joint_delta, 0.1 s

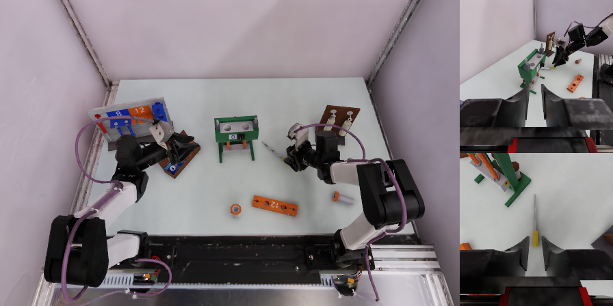R joints 9 92 31 22 -28 -21, 345 -181 45, 60 58 -55, 69 -72 1, 28. L joints -5 67 25 40 53 1, 300 143 221, 53 -85 0, -85 -53 0, 25. Camera -179 16 960, 51 2 -86, 1 -100 -1

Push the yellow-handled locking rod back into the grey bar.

R497536491536496496501 L500500500500500500499
